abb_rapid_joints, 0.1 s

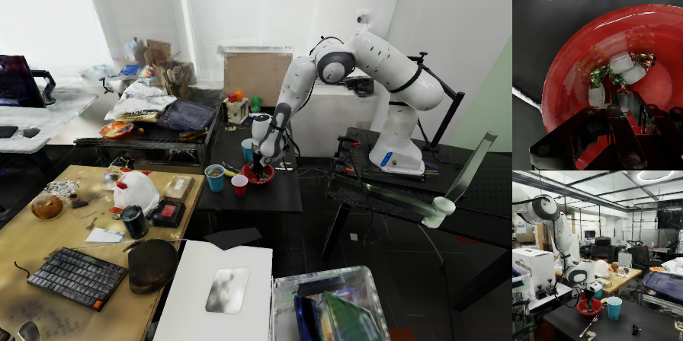R joints 19 60 -7 -107 22 168 23, 565 91 22, 2 -1 -100, 49 87 0, 15. Camera 201 1063 926, 28 -71 -64, -93 -37 0
MoveAbsJ [19.0,60.3,-7.1,-107.2,22.2,168.1,22.6], vmax, fine, tool0;
g_MoveTo 15.2;

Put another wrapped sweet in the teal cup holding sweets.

MoveAbsJ [19.1,60.2,-7.0,-106.9,22.3,167.1,22.6], vmax, fine, tool0;
g_MoveTo 30.2;
